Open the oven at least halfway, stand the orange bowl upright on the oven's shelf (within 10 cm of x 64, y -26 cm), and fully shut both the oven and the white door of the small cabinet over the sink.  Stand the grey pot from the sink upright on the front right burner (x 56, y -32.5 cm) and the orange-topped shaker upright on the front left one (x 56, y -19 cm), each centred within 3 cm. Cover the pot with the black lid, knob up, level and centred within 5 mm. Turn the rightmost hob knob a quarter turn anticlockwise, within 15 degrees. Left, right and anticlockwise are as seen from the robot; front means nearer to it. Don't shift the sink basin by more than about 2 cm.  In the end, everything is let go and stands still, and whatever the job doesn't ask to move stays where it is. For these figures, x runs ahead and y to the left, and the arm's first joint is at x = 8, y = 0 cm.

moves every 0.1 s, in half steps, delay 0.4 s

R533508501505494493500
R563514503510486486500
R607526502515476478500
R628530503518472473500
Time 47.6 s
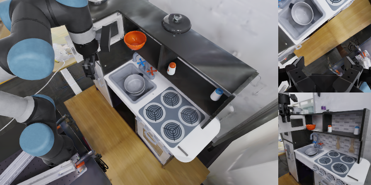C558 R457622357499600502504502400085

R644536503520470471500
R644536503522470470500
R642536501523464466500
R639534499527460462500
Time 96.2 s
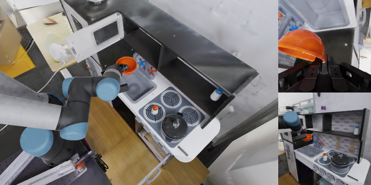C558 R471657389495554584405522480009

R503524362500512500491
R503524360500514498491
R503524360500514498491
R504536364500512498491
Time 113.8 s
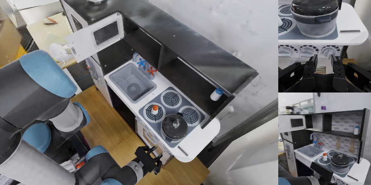C558 R522695296558563551566500425033

R464386586482492515512
R463386589486490512506
R463388591488492512511
R463386591486492512506
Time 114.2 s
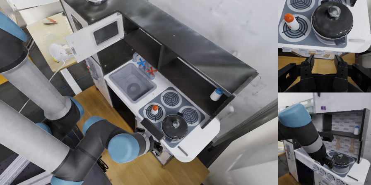C558 R516674306536588531570497429046

R463386591486492512511
R463386591487490510506
R463388591488492512511
R463388591488492512506
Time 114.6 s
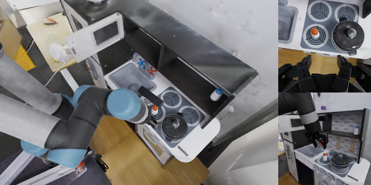C558 R509653323526593524574497433058

R461388591488492512510
R459390591487492510505
R446400595487496508509
R436408597487498506505
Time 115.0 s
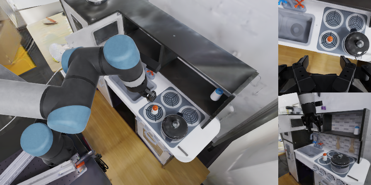C558 R502633339517597518578497438070

R420426597490504501507
R411438594491506497500
R396460590493512493500
R388470588493514491500
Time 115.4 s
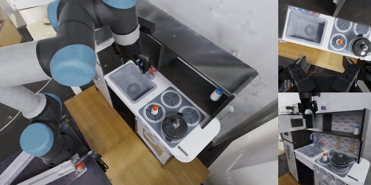C558 R493614357510599510581498441080

R381482585494518487500
R379486585494518487500
R379488583494518485500
R379488583494518487500
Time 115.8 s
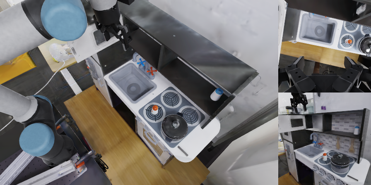C558 R476604374512599504578493438085

R379488581494518487500
R379488583496518486500
R392510577496514486500
R406530571496512488500
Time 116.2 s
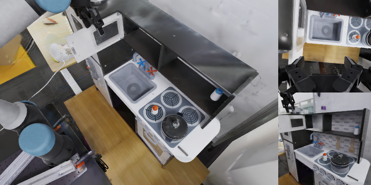C558 R454602390520598498569484430085

R437562552497506494500
R459580539
R486576516
R495560505
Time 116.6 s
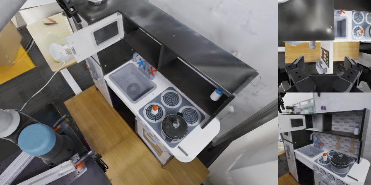C558 R433602404528596492560476424085

R502530498
R502512500
hold
hold
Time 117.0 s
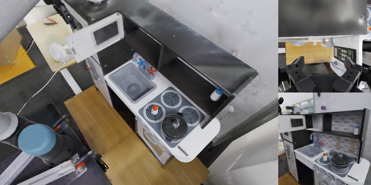C558 R426615410529595491558474423085

R513500482500498500500
R525500466500494498500
R535502448495482497500
R538504444495472495500
R550508432493460491500
